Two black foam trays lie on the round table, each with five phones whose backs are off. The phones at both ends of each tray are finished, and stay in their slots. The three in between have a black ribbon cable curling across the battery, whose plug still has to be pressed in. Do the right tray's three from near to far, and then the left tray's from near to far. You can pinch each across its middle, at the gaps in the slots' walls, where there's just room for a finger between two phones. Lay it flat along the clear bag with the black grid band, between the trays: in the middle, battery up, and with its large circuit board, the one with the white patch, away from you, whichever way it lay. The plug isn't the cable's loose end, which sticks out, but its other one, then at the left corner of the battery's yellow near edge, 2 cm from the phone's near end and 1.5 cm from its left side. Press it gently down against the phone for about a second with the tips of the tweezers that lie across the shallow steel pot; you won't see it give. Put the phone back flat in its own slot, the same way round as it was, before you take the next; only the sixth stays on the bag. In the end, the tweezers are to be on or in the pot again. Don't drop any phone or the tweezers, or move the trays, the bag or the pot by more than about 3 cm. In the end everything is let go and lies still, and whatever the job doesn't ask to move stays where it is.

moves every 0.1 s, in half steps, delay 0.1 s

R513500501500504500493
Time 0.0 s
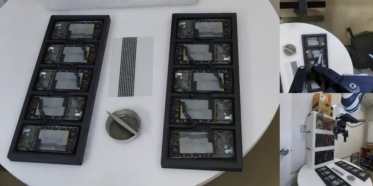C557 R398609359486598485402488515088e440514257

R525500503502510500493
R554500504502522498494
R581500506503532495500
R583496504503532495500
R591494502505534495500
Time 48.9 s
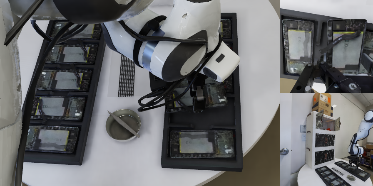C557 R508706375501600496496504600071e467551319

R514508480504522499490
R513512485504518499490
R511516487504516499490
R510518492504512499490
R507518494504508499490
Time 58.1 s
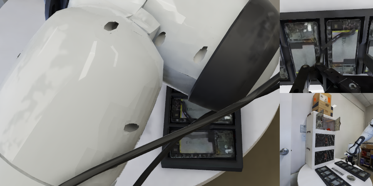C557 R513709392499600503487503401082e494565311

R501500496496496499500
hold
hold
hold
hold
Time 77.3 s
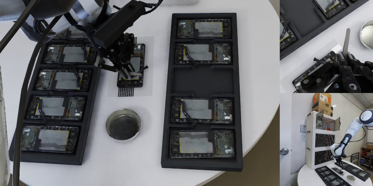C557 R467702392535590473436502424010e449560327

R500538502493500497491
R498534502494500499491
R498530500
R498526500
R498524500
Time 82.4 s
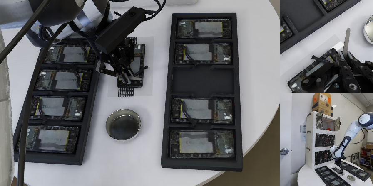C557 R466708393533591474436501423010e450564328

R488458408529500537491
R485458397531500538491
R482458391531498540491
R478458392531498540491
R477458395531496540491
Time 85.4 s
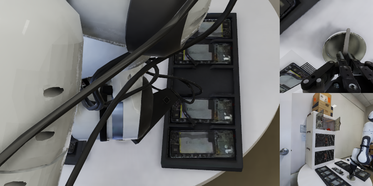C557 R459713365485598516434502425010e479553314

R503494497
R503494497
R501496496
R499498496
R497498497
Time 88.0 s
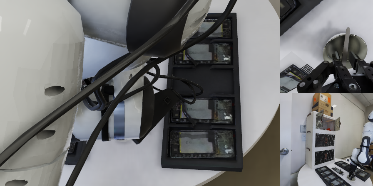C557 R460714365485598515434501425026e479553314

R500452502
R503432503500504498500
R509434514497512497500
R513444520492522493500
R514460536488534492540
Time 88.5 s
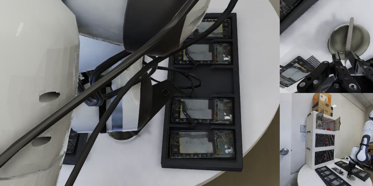C557 R459708369486597518432503427026e478551313

R514474554486542493540
R514484573484548491540
R516488582484550491540
R519492586484552491535
R519496586484552493526
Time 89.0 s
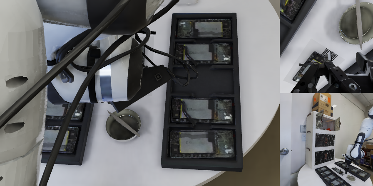C557 R461704382493599515415502448060e470549315

R519502586485554495517
R519508586483554498508
R520512588483554498500
R520512590483554498500
R519520584484550500500
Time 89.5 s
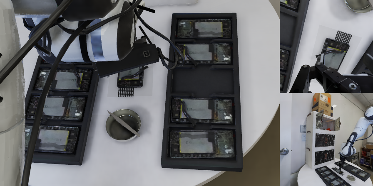C557 R463703399500600509402502478081e462552321

R515528577484546502500
R511546559486536501500
R509556541490526502500
R508558527490518502500
R507554513492512502500
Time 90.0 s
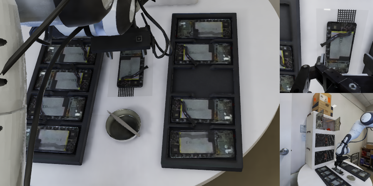C557 R465707412503600504400503501081e458562327

R505544505492508502500
R504534501494506501500
R502526500495504503500
R502522498495504503500
R503520495495502503500
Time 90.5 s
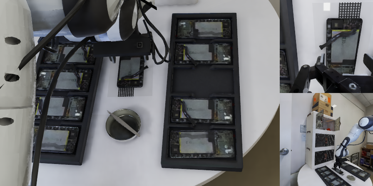C557 R465714413503600503400503505081e458569330

R503522493495502503500
R502520491
R502518491
R503512493
R503508495
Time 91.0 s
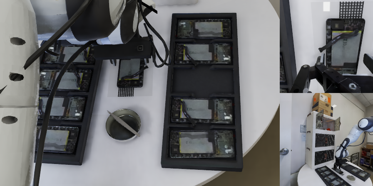C557 R465717413502600502400502505081e458571330

R503504495
R503504495
R503504493
R503502493
R501502496
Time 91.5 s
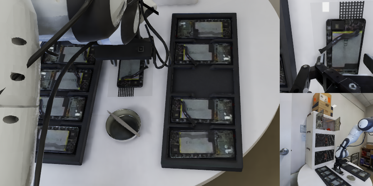C557 R466718413501600501400501506081e458572330

hold
hold
hold
hold
hold
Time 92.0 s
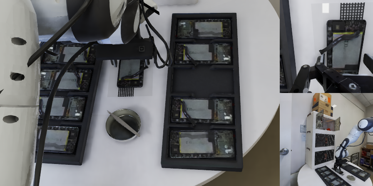C557 R466718413501600500400501505081e458572331

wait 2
R500500500500500500467
R500500500500500500467
R500500500500500500469
R500500500500500500478
R500500500500500500478
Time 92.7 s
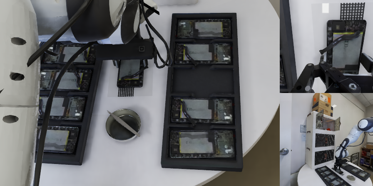C557 R466718413501600500400501505071e458571330

R500500500500500500478
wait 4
R500484500
R500470500
R502440500
R503408497500498500490
R512400489500488500490
R521404477500478500490
R536430461498464500490
R549456452498456500490
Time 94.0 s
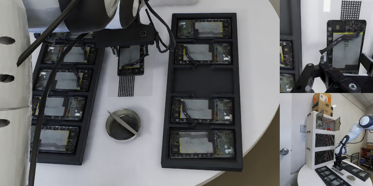C557 R467707415502600501400502499071e459566328

R556474449498450500490
R556482449498446500490
R553482453500444502490
R550480458500442502490
R549476461502442502490
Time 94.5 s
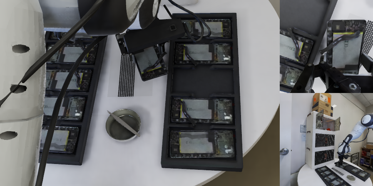C557 R479706409502600500405502468071e466562325

R547476461502442502490
R547474461502444502490
R547474463502444502490
R547474463502442502490
R547476463502442502490
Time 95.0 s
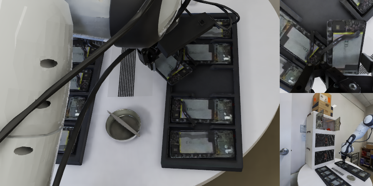C557 R490706403501600500422501438071e474562322

R545476463502442502490
R545476463502442502490
R546476465502442502490
R546476465502442502490
R546476465502442502490
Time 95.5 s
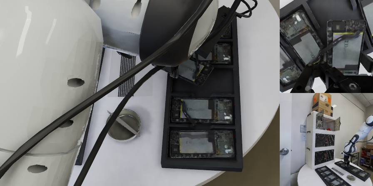C557 R501706398500600501448501415071e482561318

R544476466502442500490
R540486469502446500490
R533492472502450502490
R518494480502464502490
R508504488502474502490
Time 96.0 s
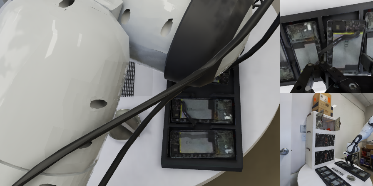C557 R512705393500600500478500402071e488561314

R501510494502482502490
R495514497502484502490
R496512501504488501490
R499512506504490501490
R500510510506494501490
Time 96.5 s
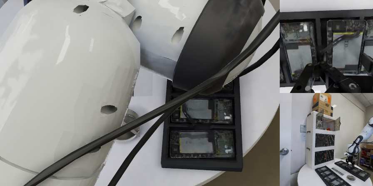C557 R513709390499600499488499401071e490563313

R501510514506496501490
R502506516508496500490
R502504516508496498490
R502502516508496498490
R502500516508496498490
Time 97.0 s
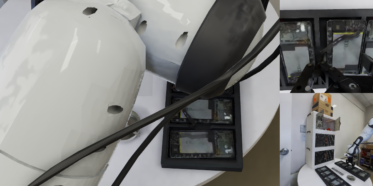C557 R513711389499600498489498401071e491565314

R502496518508498498490
R502494518508498498490
R502494518508498498490
R502494516508498498490
R499494513508498500490
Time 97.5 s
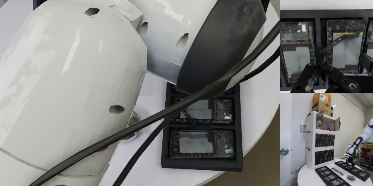C557 R513712390499600499490499401071e491566314

R498496509
R497498503
R497500497
R495500495
R495500495
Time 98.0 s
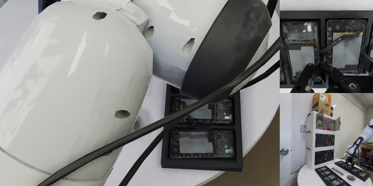C557 R514711392499600502490502400071e492566313

R495498495
R497498497
R499498496
R500496498
R500496498
R502496498
R502500502
R505504503498502498490
R505510503
R505514503
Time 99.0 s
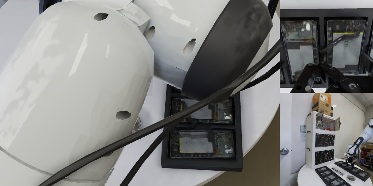C557 R513712392499600502490502401071e492566313

R502514502
R502514500
R502512502
R504510501
R505510503
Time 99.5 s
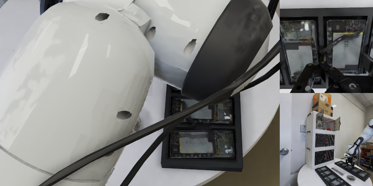C557 R513712391499600502489502401071e492566313

R505508503
R505508503
R505508503
R505508503
R505506505
R504502507
R504500507
R503500503
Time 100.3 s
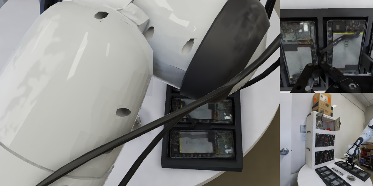C557 R513714391499600501489501401071e492567314

hold
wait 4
R498502498
R498508498
R498508498
R498506498
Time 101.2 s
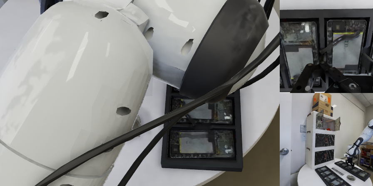C557 R513714392500600501489501401071e492568314

R500502498500500500514
R500500500500500500511
R500500500502500500511
hold
hold
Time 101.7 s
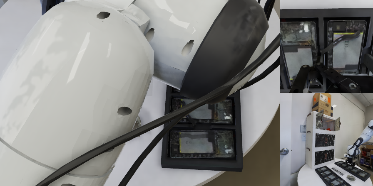C557 R513715391499600501489501401082e492568314

hold
hold
hold
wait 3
R497488497
R497476497
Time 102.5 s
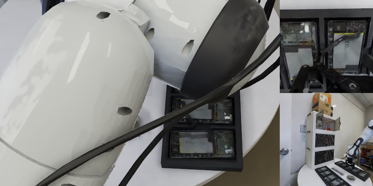C557 R513715392500600502489502401082e492568314

R500460502
R499444504498502500500
R501446522498510502500
R498454537497520503500
R498468558495528503500
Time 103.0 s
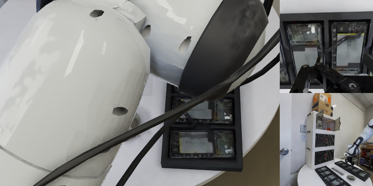C557 R515710394501600504487504401082e491566314

R502480571495532505500
R501490578497530505500
R501500559497522505500
R503508551497518505500
R506512544495518505500
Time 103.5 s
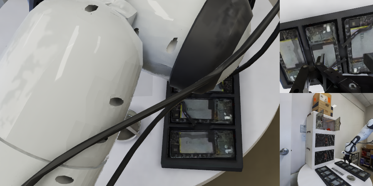C557 R515706405501600504472504404082e489568317

R507508541495518505500
R507506539497516505500
R503504534497512503500
R502504528497510503500
R502504526495510503500
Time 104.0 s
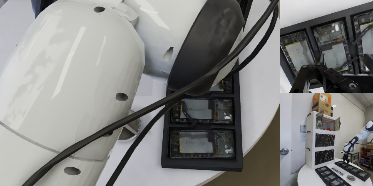C557 R515707410502600504464504407082e488573319

R503502522495508505500
R502502518495532505500
R501502512497556505500
R500502508497592505500
R497502507497616505500
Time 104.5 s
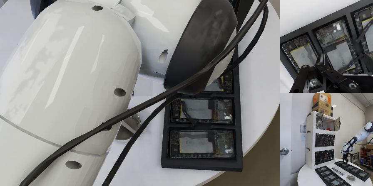C557 R516707413502600503447503415082e486575321

R497500507499632504500
R497498507499640504500
R497494507500644502500
R499492506500644502500
R497490505500644502500
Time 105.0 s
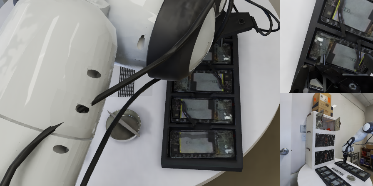C557 R516708413503600501402503483082e481576324

R497488503501644504500
R494490501501646504500
R494490499501646504500
R493492497499646504500
R491494496499646504500
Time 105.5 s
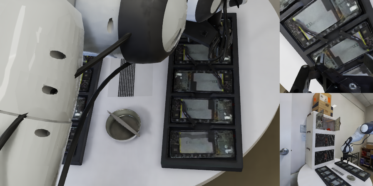C557 R517708415503600500427503569082e474576327

R490496494499632504500
R488500490499620506500
R487510489499592506500
R487518489497570507500
R489520488497542507500
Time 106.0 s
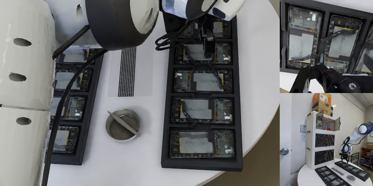C557 R517706416503600499495501600082e467575329

R490518490497524507500
R490514492497512507500
R489510496499506506500
R489508496499504506500
R487508499499502506500
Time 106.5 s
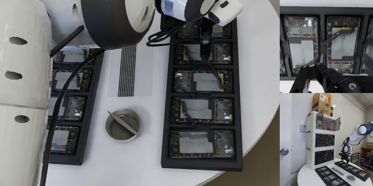C557 R517708415503600499508501600082e466576330

R489508496
R491506498
R495502497
hold
hold
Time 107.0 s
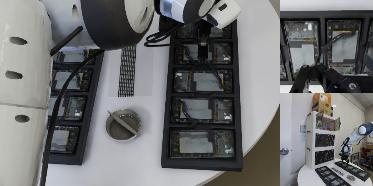C557 R516709415501600498510501599082e466577330

hold
R500498502
hold
hold
hold
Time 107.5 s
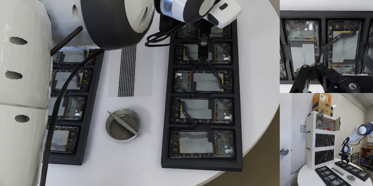C557 R516709415501600498509502600082e466577330

hold
R502510502
R503518503
R503522505
R505524505
R505524503
R505524503
R504524501
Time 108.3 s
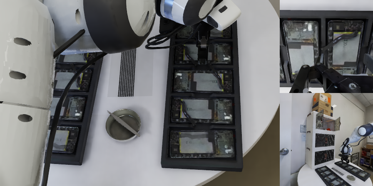C557 R516711415501600498508502600082e466579331

R505522503
R505516503
R505510505
R506506507
R506504507
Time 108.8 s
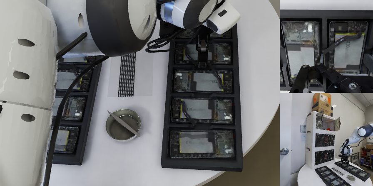C557 R515714414500600497508503600082e466581331

R505504505
R505506505
R503506503
R499504504
R499502504
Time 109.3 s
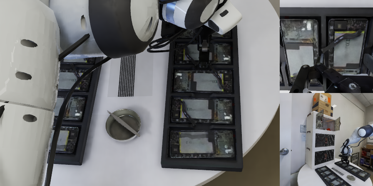C557 R516714415500600497509503600082e467581331

R498500502
R498500502
hold
hold
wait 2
R502500498500500500467
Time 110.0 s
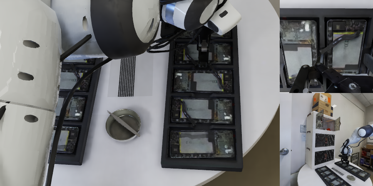C557 R516715415500600498509502600082e467582331

R500500498500500500467
R500500498500500500469
R500500498500500500478
R500500498500500500478
R500500498500500500478
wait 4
R500484498
R500470498
R498442498498498500490
R493416497498496500490
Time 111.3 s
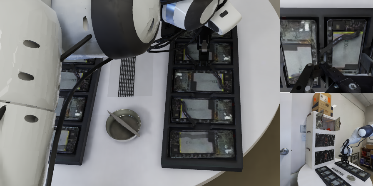C557 R516714416500600499509501600071e467581331

R480416492498484500490
R466424485496474501490
R448446477494460499490
R435464474492452500490
R428476473494446499490
